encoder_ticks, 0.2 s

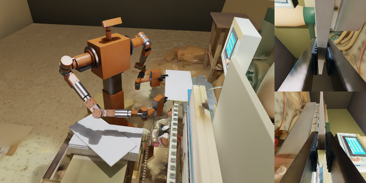R joints 143 -98 -145 -50 -54 -56 2, 415 216 233, -18 98 -1, 0 1 100, 9. L joints -58 -75 145 -118 106 122 -2, 178 494 231, 39 92 -1, 0 -1 -100, 9. Camera 1233 -819 1195, -62 55 -56, 67 75 0
3680,934,400,1483,1438,1417,2070,9,1385,1192,3701,703,3260,3434,2020,9

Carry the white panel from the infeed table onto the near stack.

3650,992,392,1355,1407,1475,2133,0,1391,1188,3727,689,3294,3427,2044,0
